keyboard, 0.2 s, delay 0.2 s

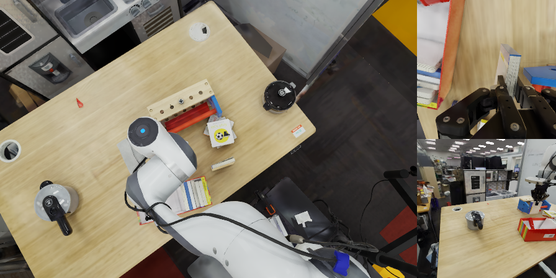R -149 893 119, -2 100 0, -47 -1 88, 13. Camera 1044, 0 98 19, 100 0 0

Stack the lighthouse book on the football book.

> w1 x13
